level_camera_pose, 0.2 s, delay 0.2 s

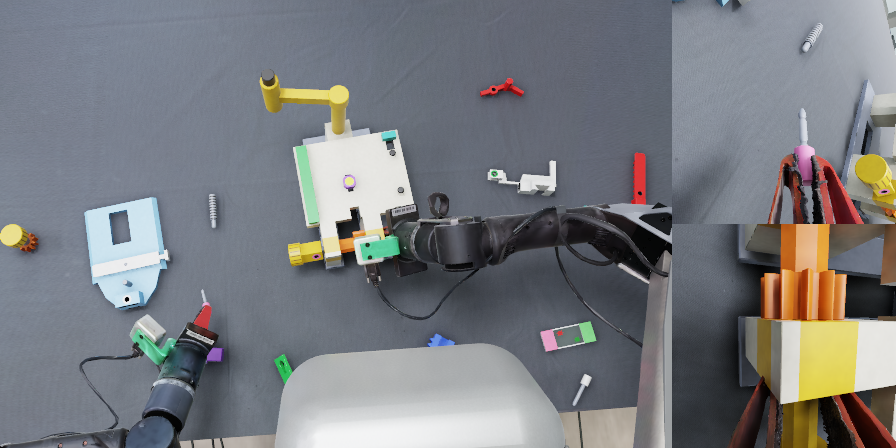R 89 964 236, -36 90 26, -18 -34 92, 18. L -209 950 107, 11 57 81, 49 -74 45, 10. Camera 1035, 0 97 26, 100 0 0
R522741309464590526482466592018 L448738277511557581549426545010

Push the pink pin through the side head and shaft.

R523741309465590526482466592015 L472722285535548580518412545000
